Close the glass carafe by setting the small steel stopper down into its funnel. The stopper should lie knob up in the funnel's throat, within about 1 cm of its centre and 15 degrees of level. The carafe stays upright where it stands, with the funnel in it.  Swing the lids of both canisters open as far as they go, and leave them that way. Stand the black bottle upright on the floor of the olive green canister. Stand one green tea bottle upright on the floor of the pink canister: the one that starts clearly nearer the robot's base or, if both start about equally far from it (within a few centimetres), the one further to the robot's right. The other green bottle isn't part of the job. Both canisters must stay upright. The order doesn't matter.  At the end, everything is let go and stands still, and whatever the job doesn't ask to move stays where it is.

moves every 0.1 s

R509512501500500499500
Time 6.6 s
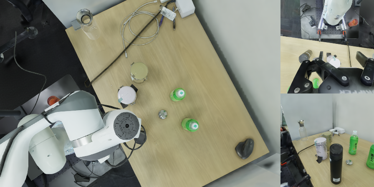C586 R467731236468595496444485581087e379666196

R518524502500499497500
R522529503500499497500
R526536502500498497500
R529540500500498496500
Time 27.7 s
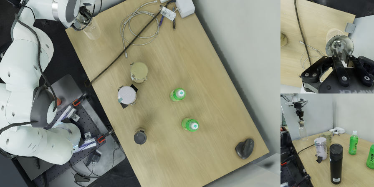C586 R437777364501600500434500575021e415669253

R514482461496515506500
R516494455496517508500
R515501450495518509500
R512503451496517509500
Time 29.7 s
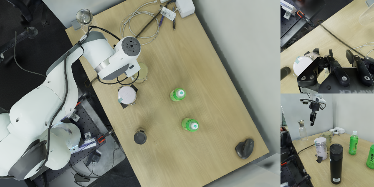C586 R472780304470595504517501599042e415661227

R509501460504519510500
R507500463504518509500
R509500462504518509507
R509500462505518509507
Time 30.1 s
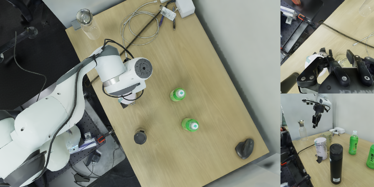C586 R478782292466593511534502594046e415661224

R509499465505517509505
R510500465506517508500
R511500465507517508500
R510500467507516508500
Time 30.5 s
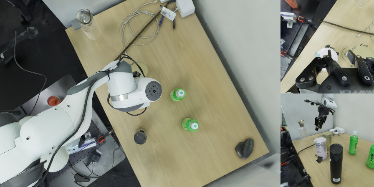C586 R484784280463591519551503586049e416661221

R511500466508516507507
R512500466509516507507
R512500468509515507500
R514501467509516506500
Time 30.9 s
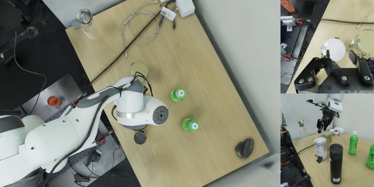C586 R490784268463588529566502575056e417661218

R515502469509515506500
R514503472509514505500
R510503481508510505500
R508502485507507504500
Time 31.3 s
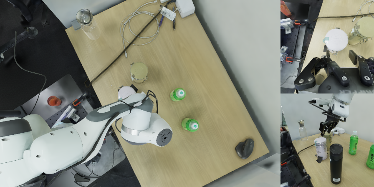C586 R495786258465585539576502565056e419661217

R508501489506505503500
R509500491506503502500
R509498493506503502500
R509498494505502501500
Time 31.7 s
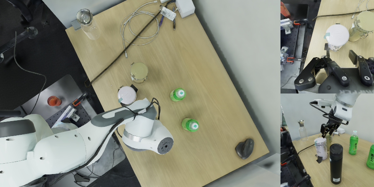C586 R496787253466584541579502561056e421661217

R508497496505501501500
R508497497505501501500
R508497497506501501500
R508498496506501501500
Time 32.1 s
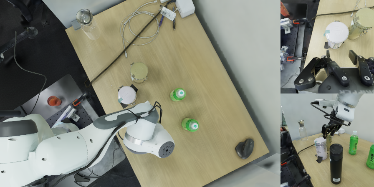C586 R498787251467584542581502559056e422661217

R507498498505501501500
R505497500505500501500
R504496503505499501500
R503496505505499501500
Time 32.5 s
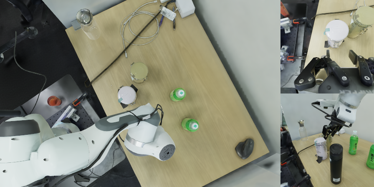C586 R499788249467584543581502558056e422662217

R503496505505499501500
R503496505505499501500
R503497503504499500500
R502498501
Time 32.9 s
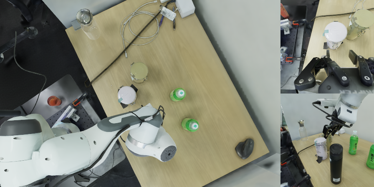C586 R499787250466582546581501559056e423662217

hold
hold
hold
hold
R495512505500502500500
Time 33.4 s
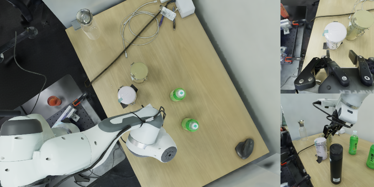C586 R499787251466582547581500559056e424662218

R491522509
R489526509499503500500
R488529511
R489528512
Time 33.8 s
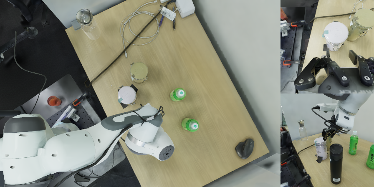C586 R497792253466581548582501557056e426663219

R490524512
R492521511499501498500
R494515507
R495513506499501498500
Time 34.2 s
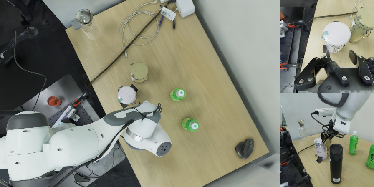C586 R495797255465580549582501557056e428663221

R495512505498501498500
R494513506498501497500
R494513506498501497500
R493514506498500498500
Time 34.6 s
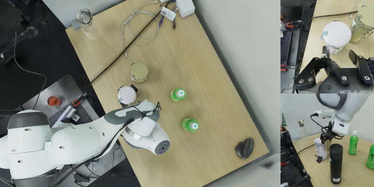C586 R495799257466580549583501556056e429664222

R494512505
R495510503
R497508502498500497500
R497506502498501497500
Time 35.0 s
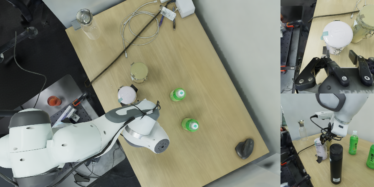C586 R494800257466580548583501556056e430664223

R497505502498501497500
R497504502
R496503502
R497500502
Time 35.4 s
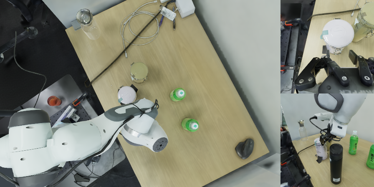C586 R494802258467582547583501556056e430664223

R498498501
R499496500
R500496500
R500497500
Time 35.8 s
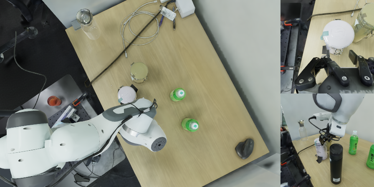C586 R493802258468582547583500556056e428663223

hold
hold
hold
hold
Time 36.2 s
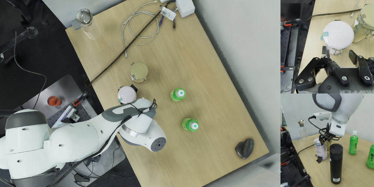C586 R493801258468582548583499556056e428663222

hold
hold
hold
hold
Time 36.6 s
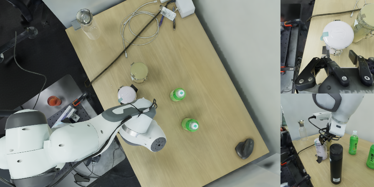C586 R493801258468582548583500556056e428663222

hold
hold
R500501499500499501460
R500501499500499501460
R500501499500499501460
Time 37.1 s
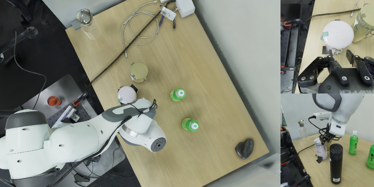C586 R493801258468582548583500555038e428663222

R500501499500499501460
R500500499500499501467
R501500500500499500476
R501500500500499500481
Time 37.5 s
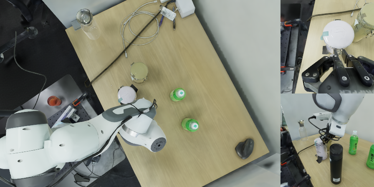C586 R493802258468582547583500555019e428663222

R501500500500499500481
R501500500500499500481
hold
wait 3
R499494501496500497490
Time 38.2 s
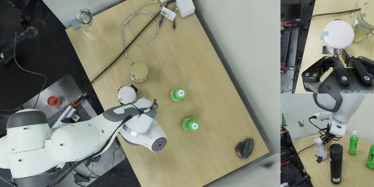C586 R493802258468582547583501556019e429664223

R498489502491500493490
R496483504486501490490
R493479507483502487490
R489477509482503485490
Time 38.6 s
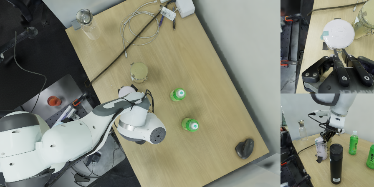C586 R495799258471588537582503558019e424662221

R487476510483504484490
R486477510484504484490
R485478510484504484490
R485479511485504485490
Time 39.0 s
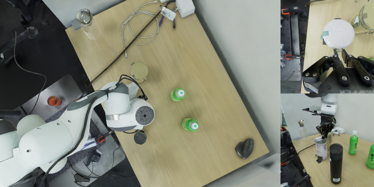C586 R493793261485597516582503557019e411660216

R485480511485503485490
R485481511485503485490
R485482510485503485490
R484483511485503485490
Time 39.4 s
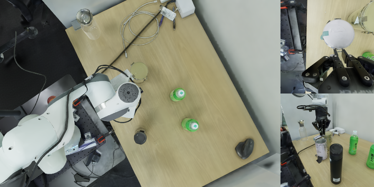C586 R490788265498600499583503556019e404660215

R485484511485503485490
R485485511485503485490
R485486512485503485490
R486487512484502486490
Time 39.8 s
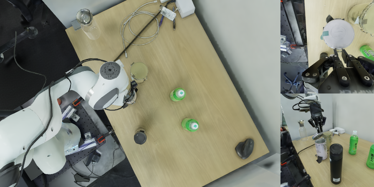C586 R487785268510598484583501555019e399660216

R487488512484502486490
R488489513484502486490
R488491514484502487490
R488493515483502487490
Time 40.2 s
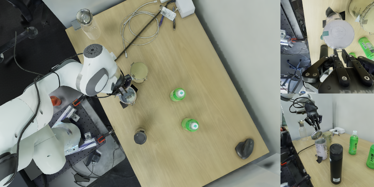C586 R484781271523592467584499555019e396660219

R489495517483502488490
R489497518483502488490
R489499519483502489490
R492501515489501493490
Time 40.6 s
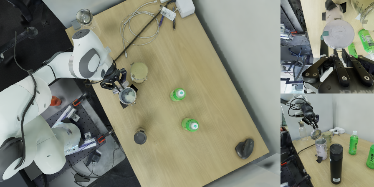C586 R480779275535579450584497554019e400660226

R492502514489501493490
R493503512490501494490
R492503513490501493490
R493504512493500495490
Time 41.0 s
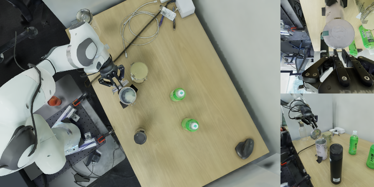C586 R479778278539570441585497553019e407661231

R492504512494500495490
R493504511493500495490
R492505512492500494490
R491505512492500495490
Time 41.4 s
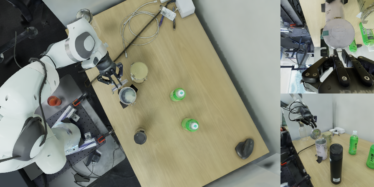C586 R478778279543563436585497553019e412662235

R493505511495500497490
R494505508
R495505506
R495505504
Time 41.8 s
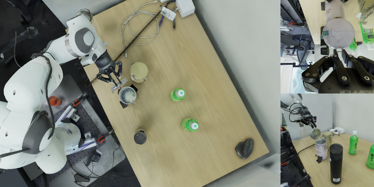C586 R478778281544560433585497553019e415663238

R495505504
R495505504
R495504504
R496504503
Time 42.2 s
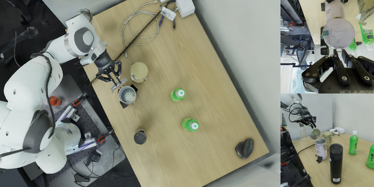C586 R477779281544560433585497553018e415663239

R497503501
R499503500
R499502500
R499502500
R499502500
R500502500
R500502500
R500502500
R500502500
R500502500
R500502500
R500502499498500498490
R500501499495500497490
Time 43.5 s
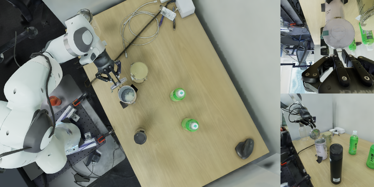C586 R477779282544560433585497553018e415664239

R500501499495500497490
R500501499496500497490
R501501499497501498490
R501501498
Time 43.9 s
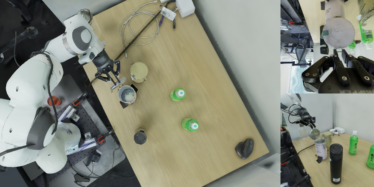C586 R476779282547557432584496554018e417664240

R501501498
R501501498
R501501498
R501501498
R501501498
R501501498
R501501498
R501501498
R501501498
R501501498499501500521
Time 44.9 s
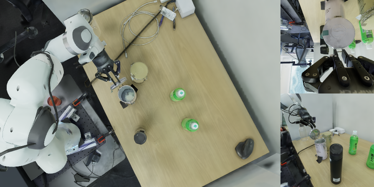C586 R476779282546557432584496554019e417664241

R501501498499501500521
R501501498499501500521
R502498499499501499512
R503495500
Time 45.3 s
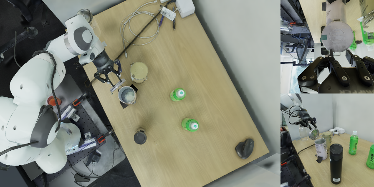C586 R476781282546556431584497554039e418665242

R503493500
R503492501
R502493500
R501494500
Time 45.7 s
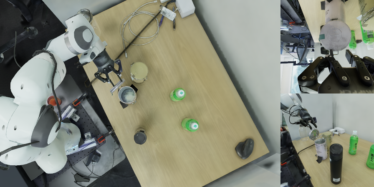C586 R477780282546556431585496553039e419665242

R500496499
R500497499
R499498499
R497481502
R495464505
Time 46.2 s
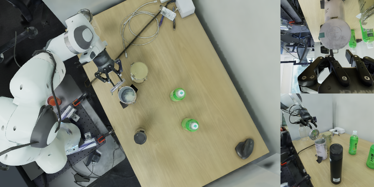C586 R477778282546555430585495553039e417664241

R506457501504493504500
R515458495507488507500
R525473485510485510500
R532487474511484511500
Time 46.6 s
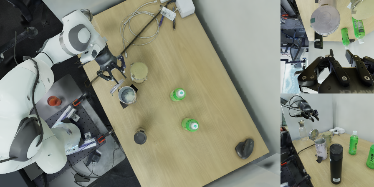C586 R484766283551561439579496561039e408661233

R529499471510485510500
R529506470509485511506
R530509472509484511506
R528509476508484509500
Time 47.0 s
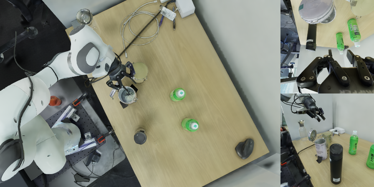C586 R495767275551571451571497570045e399660224

R531509476507484509504
R532510476507483510500
R529509479506484509500
R532510478506483510504
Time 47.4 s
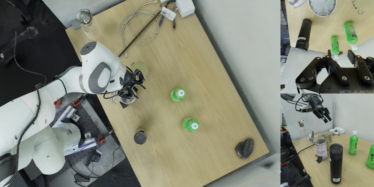C586 R505768269550579464561498579050e397660219

R533510478506483510500
R530510481506484509500
R532511480506484510505
R533513481506483511505
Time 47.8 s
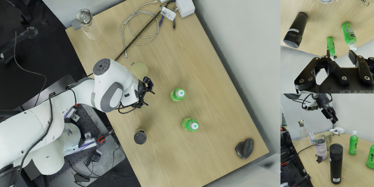C586 R514769262548584474550498587055e399660217

R529514484505485511500
R532515484505485512500
R537515485505485513500
R536513488504486512500
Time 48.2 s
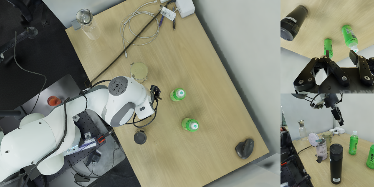C586 R524771254541590486535499594059e405660216

R540514487504485512508
R542515487503484512508
R539514490503485511506
R542514488502485511500
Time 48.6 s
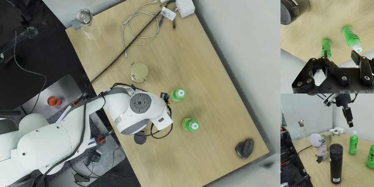C586 R534773248532595494521499598067e414660217

R543515487502485512500
R539514488501486512500
R541514486500485513508
R543515485499484513508
